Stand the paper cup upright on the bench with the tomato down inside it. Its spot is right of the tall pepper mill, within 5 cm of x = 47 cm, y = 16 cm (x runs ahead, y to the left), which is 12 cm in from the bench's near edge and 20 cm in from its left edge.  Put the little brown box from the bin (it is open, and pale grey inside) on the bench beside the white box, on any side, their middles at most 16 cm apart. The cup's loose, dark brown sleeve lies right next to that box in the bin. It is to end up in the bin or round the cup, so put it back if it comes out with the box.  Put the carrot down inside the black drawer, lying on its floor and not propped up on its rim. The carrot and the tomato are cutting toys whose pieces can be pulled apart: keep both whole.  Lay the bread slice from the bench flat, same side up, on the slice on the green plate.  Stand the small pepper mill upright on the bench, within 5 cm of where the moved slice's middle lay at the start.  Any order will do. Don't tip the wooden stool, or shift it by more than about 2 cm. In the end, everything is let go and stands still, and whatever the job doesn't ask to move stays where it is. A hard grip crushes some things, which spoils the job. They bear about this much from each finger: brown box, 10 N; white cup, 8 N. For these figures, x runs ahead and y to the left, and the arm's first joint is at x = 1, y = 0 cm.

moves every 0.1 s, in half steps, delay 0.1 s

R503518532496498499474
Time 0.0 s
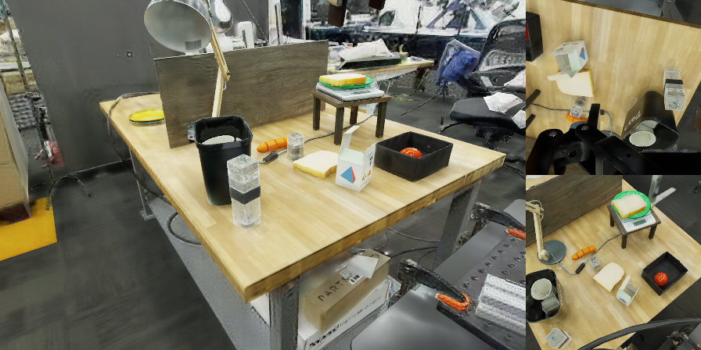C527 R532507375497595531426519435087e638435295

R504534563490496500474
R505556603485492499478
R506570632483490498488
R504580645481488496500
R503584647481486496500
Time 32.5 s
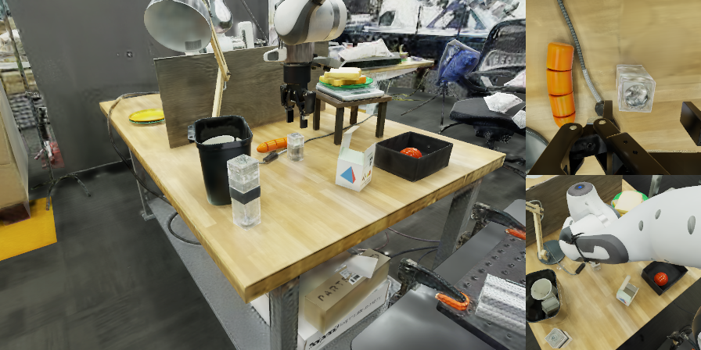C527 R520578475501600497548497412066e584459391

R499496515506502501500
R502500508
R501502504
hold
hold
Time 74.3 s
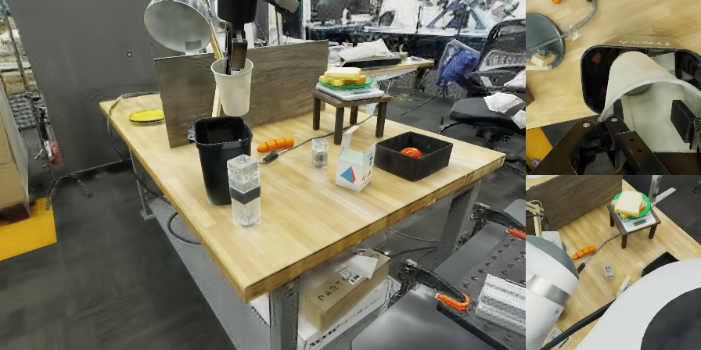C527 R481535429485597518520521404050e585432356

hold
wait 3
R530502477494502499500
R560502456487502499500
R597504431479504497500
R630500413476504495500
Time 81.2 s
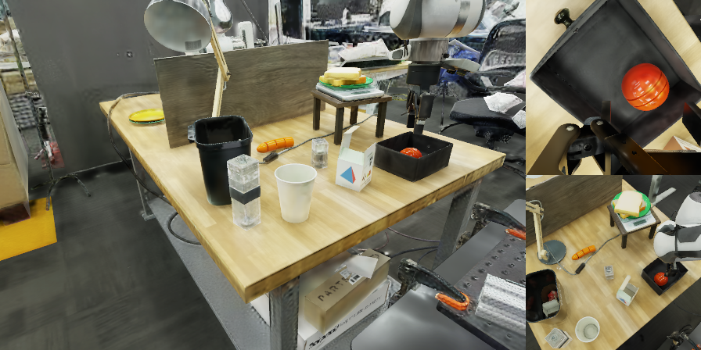C527 R597579455498599488484488402069e606436374

R500498492
R501500494
R501500496
hold
hold
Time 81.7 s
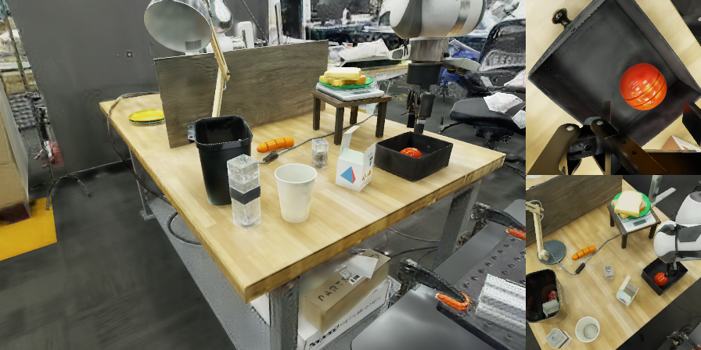C527 R597579455498599487485487402069e606436374

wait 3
R496534491502504500505
R491568479502506500505
R491600479
R489622488504506501500
R490612500504506501500
R492596508502506502500
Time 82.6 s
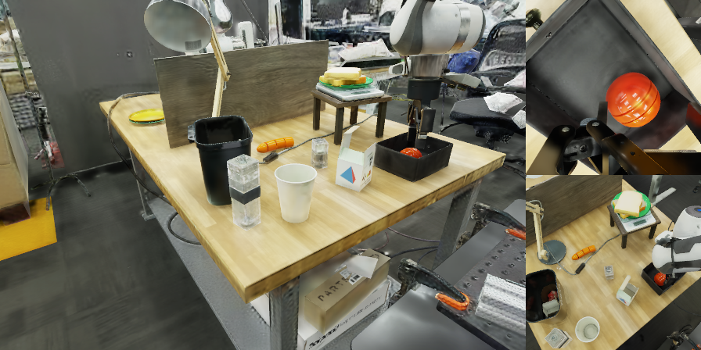C527 R597587449499599486485486402074e606438377

R493564516504506501500
R493540522505506503500
R491524525505506503500
R491516525505506503500
R491516525505504503500
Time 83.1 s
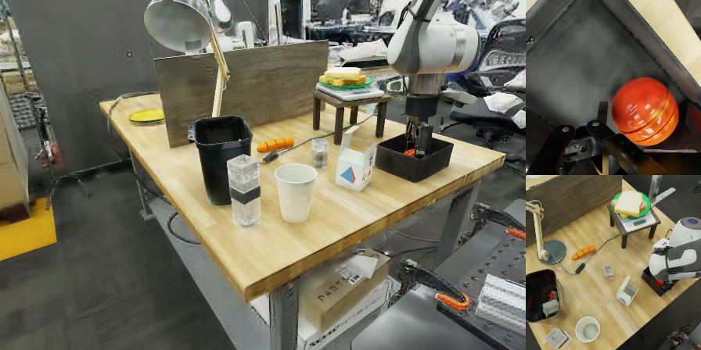C527 R597597447499599485484486402074e605442383

R491518523505504503500
R494518520504504501460
R497516513502502502460
R499512506502502500460
R499504504500500500460
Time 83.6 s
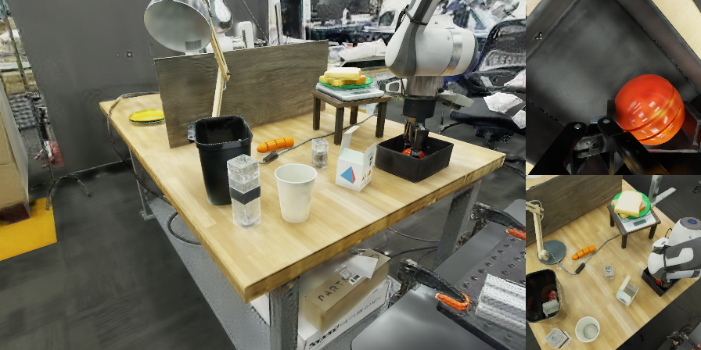C527 R596598450498599488482487402059e604444384

R500506500500500500460
R502506498500500500460
R502506498500500500460
R503506495
R503506495
R503506495
R503506495
R504476499
R505446503
R504406507
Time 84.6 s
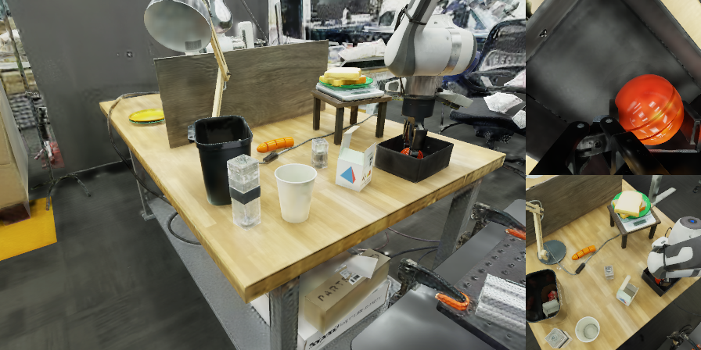C527 R596598451498599488482488402057e605443384

R506370507
R508382498
R509408488
R512444479495498497490
R510470473493498495490
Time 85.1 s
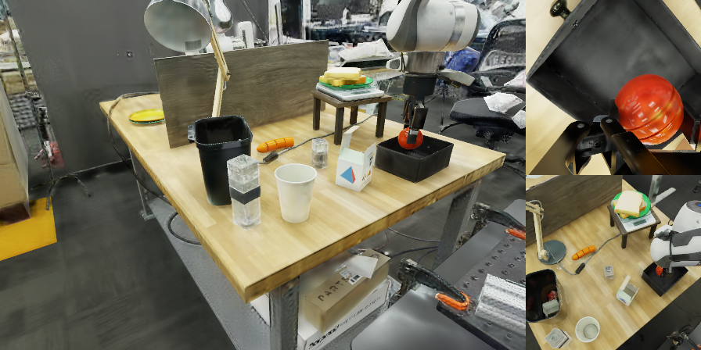C527 R595585456496599490482490402057e606439378

R512480471493498495490
R512480473495498495490
R510478479
R505480485
R502484489
